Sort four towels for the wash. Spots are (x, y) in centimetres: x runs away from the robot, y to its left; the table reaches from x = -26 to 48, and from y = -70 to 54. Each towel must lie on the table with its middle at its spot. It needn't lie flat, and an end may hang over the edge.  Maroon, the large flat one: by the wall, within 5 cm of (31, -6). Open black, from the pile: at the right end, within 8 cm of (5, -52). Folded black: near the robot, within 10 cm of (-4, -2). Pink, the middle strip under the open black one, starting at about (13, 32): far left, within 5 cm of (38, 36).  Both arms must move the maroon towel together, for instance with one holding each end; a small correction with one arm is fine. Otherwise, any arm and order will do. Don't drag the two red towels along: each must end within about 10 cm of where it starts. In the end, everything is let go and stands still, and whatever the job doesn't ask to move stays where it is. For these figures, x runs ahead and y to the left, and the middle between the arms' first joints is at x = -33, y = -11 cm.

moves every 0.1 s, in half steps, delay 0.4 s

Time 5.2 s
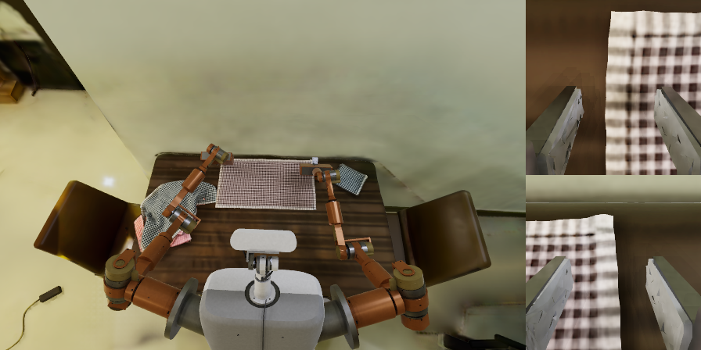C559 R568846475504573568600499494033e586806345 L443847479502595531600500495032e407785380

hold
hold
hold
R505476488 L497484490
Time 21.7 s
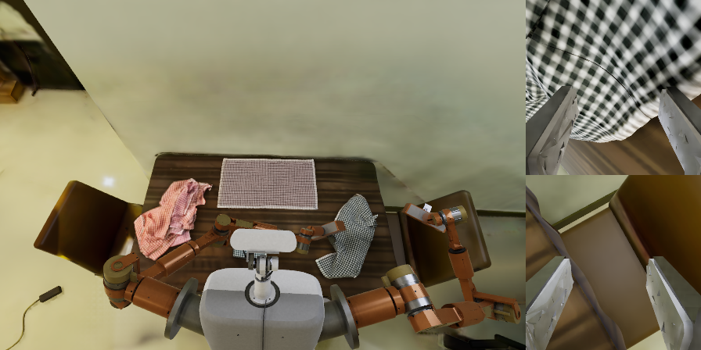C559 R669805383526588540584500445033e688781289 L587839379559576528423563491036e459771363

L374470539470454504500e421500552
L374472537470456504500
L374474537470456504500
L374476537470456504500
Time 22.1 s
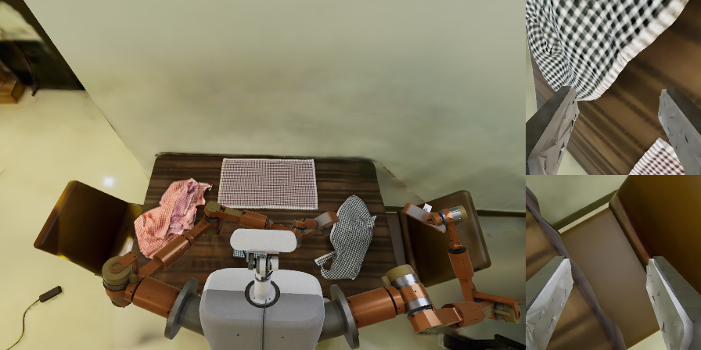C559 R669805383526588540584500445033e688781289 L569823383552580529427559467036e447768375

L374480539472452503500
L376484537474450503500
L378490536478442499500e428538500
L378492538482436497500e431546490
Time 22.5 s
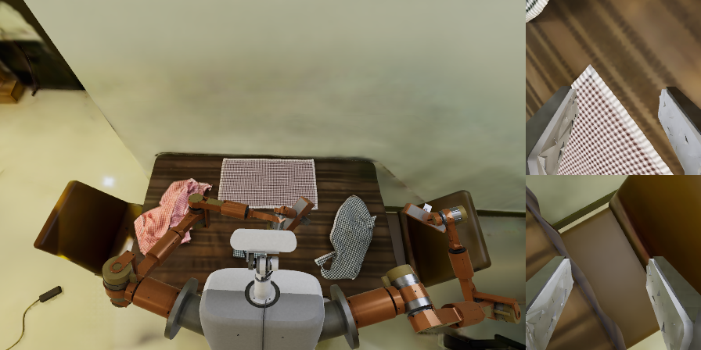C559 R669805383526588540584500445033e688780289 L542816390541588525442546433036e431770383

L378498536482434499500
L378500538482434499500
L380502536482434497500
L378502536482434497500
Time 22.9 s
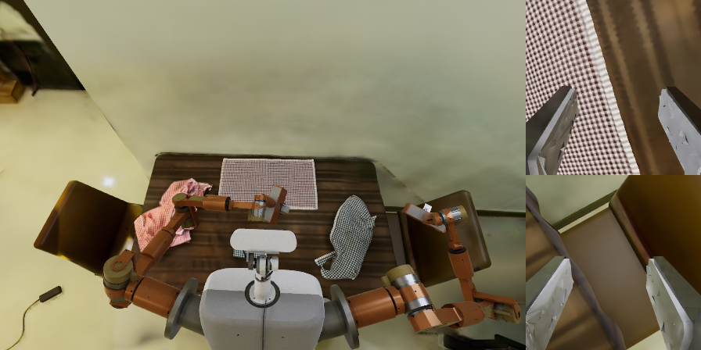C559 R669805383526588540584500445033e688780289 L516814398530592525478532408036e415775385

L378502536482434499500e443534479
L378502538482434499500e449534477
L380504534482434497500
L380504534484434497500
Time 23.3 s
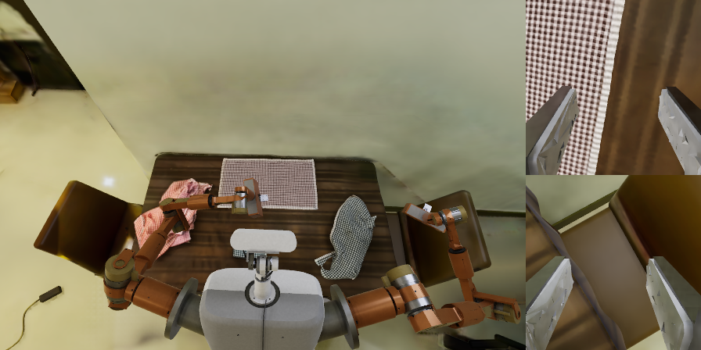C559 R669805383526588540584500445033e688780289 L490813406519595525527519406036e401781382

L382506532482434499500
L381510528482434499500
L377516526486434499500
L373520525490434499500e448528463
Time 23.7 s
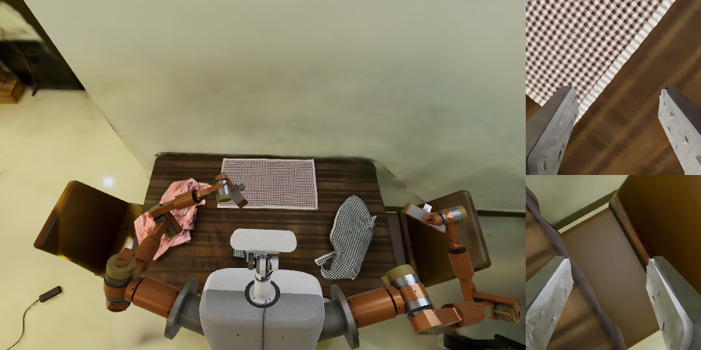C559 R669805383526588540584500445033e688780289 L468814413511597520565508425036e391786378

L371526519492432500500e450532457
L372530513492432500500
L374532513492434500500
L376532512494434498500
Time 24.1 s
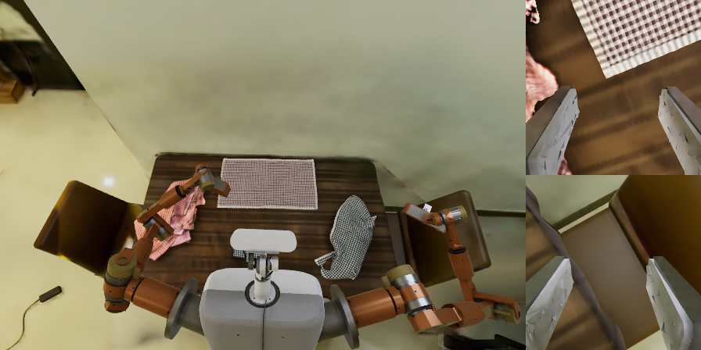C559 R669805383526588540584500445033e688780289 L439816420504599512596500470036e378790373

L404526509494450498500
L432518506496466500500
L470508502498484500500e497508490
L492504498e506508496
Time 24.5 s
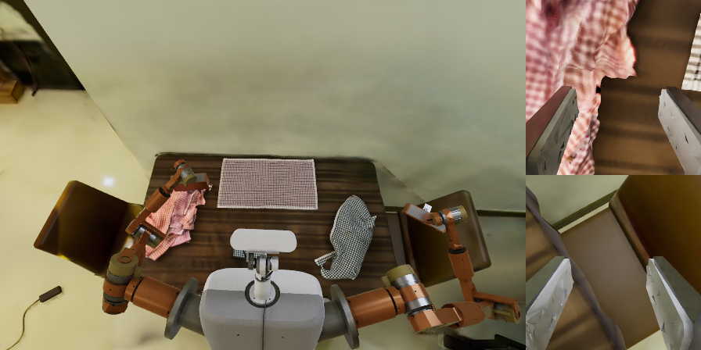C559 R669805383526588540584500445033e688780289 L413822423499600508598499521036e368795365

hold
hold
hold
L500522500
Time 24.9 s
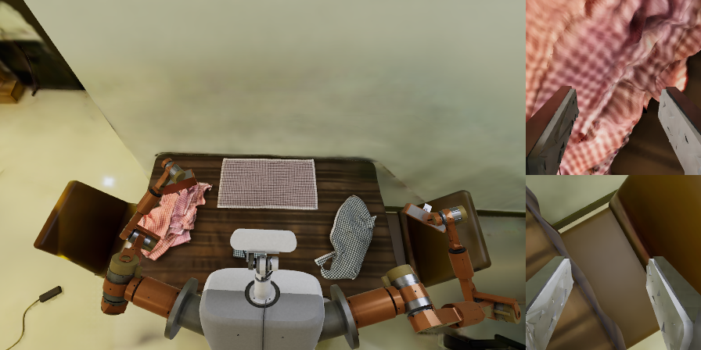C559 R669805383526588540584500445033e688780289 L404824424498600506593500535036e363796362

L498546500
L496570498
L496582498
L496564496
L498542496
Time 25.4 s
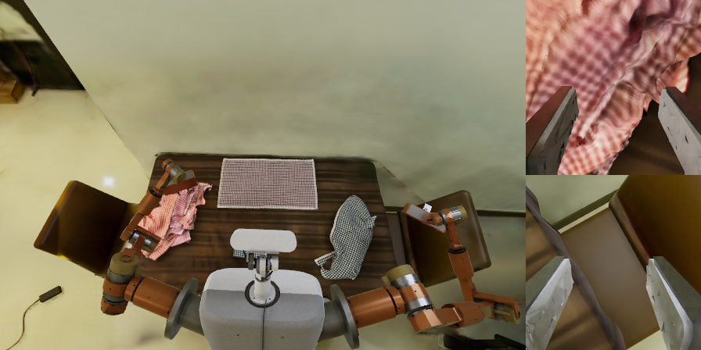C559 R669805383526588540584500445033e688780289 L404829424499600506593499536036e363798359

L500520498500498502464
L500506502500498502464
L500502500500500500484
L500500500500500500492
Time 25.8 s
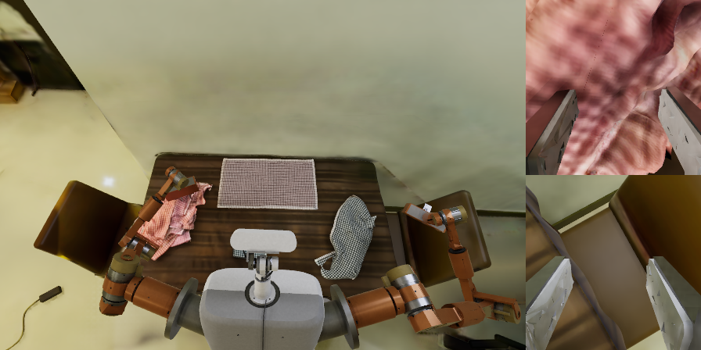C559 R669805383526588540584500445033e688780289 L403842424499600505593499536036e362801355

L500500500500500500492
L500500500500500500492
hold
hold
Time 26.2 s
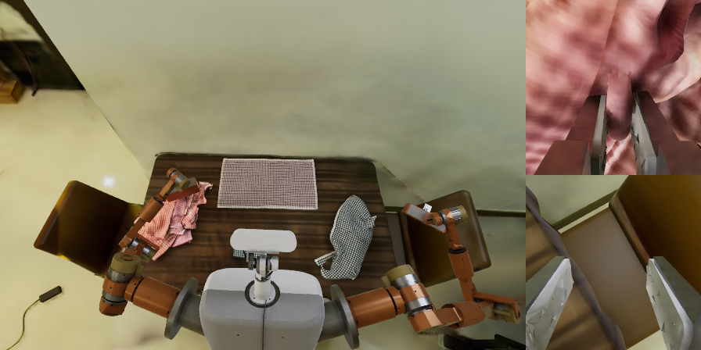C559 R669805383526588540584500445033e688780289 L403843423498600505593500536008e362801354

hold
hold
hold
L499476490
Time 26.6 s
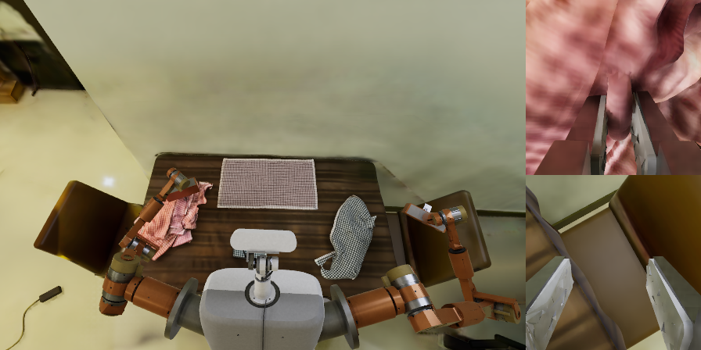C559 R669805383526588540584500445033e688780289 L403843423498600505593500536008e362801354

L499454480
L498438470
L496430462
L495424452
L497420444
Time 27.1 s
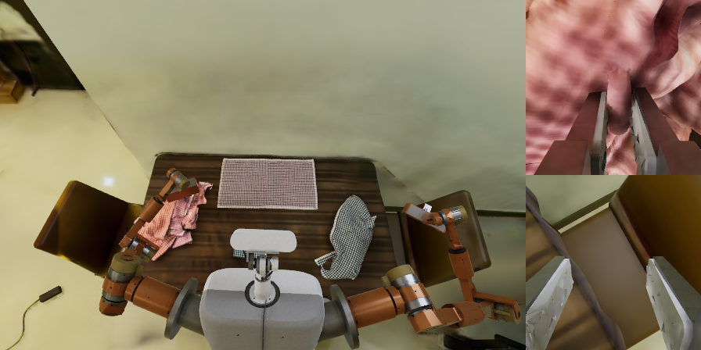C559 R669805383526588540584500445033e688780289 L403840422498600505593501536009e362801354

L494414428
L494406418
L498394454502512498492e538484542
L502384496502522498492e540458574
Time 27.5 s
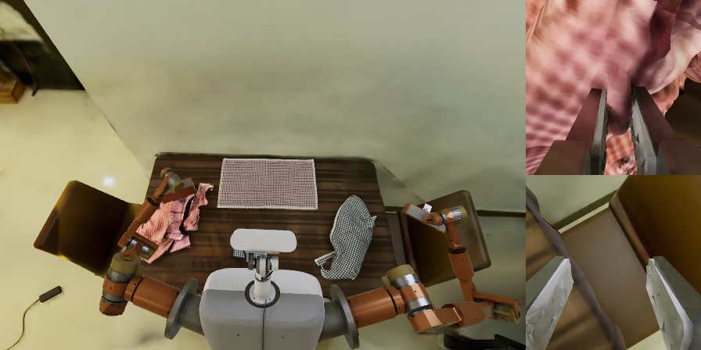C559 R669805383526588540584500445033e688780289 L402823411497600505593501536009e362800356

L506386538502526498492
L505392564502530498492
L503416556502524498492
L502440540502516500492e478434545
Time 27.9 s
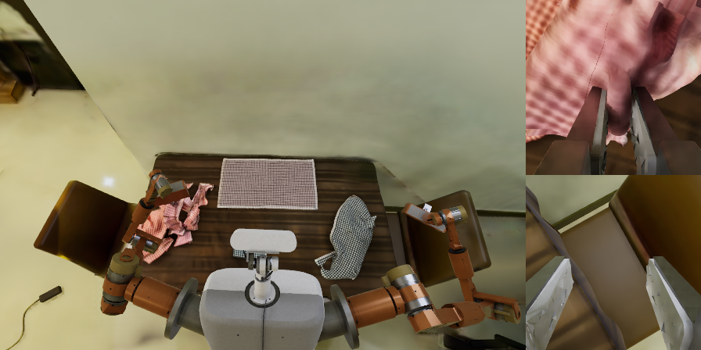C559 R669805383526588540584500445033e688780289 L401801400498600505596500528009e366796363

L501472520500508500492e475460521
L498490506
hold
hold
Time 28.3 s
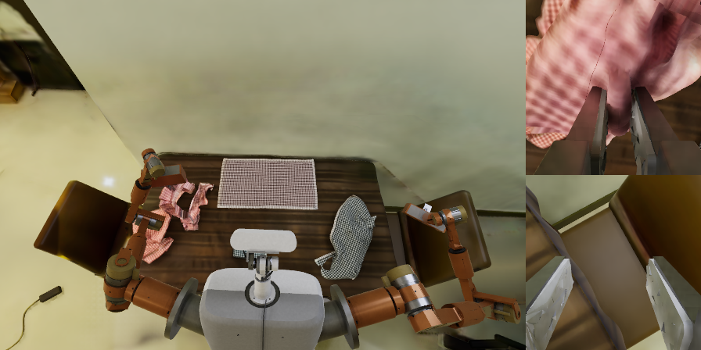C559 R669805383526588540584500445033e688780289 L402784411500600506599499511009e369784377

hold
L485496519500514500492
L470490538500528502492
L445480565500544504492
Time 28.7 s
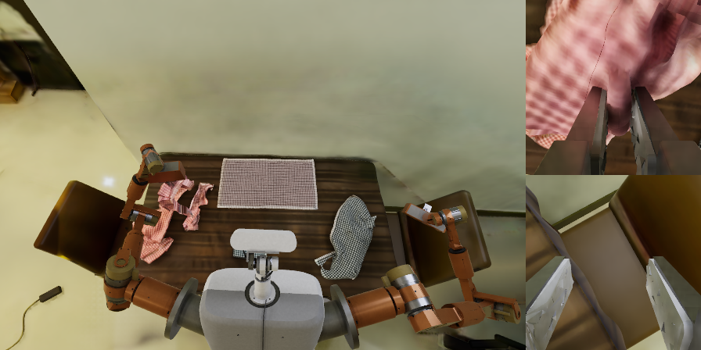C559 R669805383526588540584500445033e688780289 L402782412501600506599499510009e366779379

L432474586500560504492e426426510
L423474594500562504492e432424510
L423476596500564504492
L427486600502564504492
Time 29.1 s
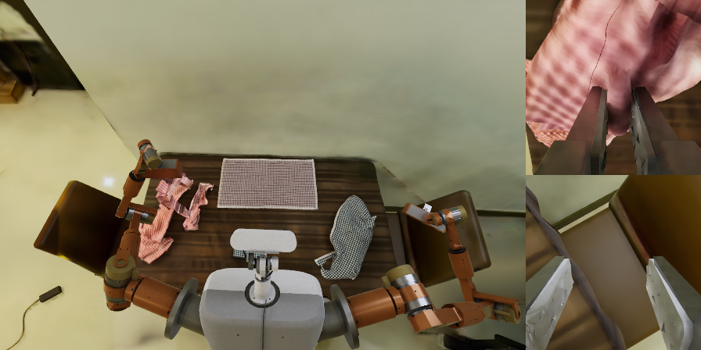C559 R669805383526588540584500445033e688780289 L397781419500600505599500487009e359773380

L429494604504562504492
L434510608504562504492
L438520611504562504492
L457532602506562506492
